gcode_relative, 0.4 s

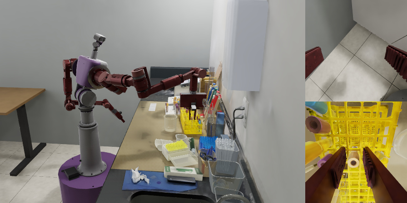R 403 -790 81, -4 -6 -100, -84 55 0, 23. L 514 405 -398, 58 1 -81, -2 -100 -2, 92. Base. Head -42 33. Camera -690 -1942 762, 53 78 -34, 83 -56 0

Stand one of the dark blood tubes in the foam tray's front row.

T1 G91 G1 X0.7 Y2.4 Z26.1 A0.0 B0.1 C-0.1 S27.6
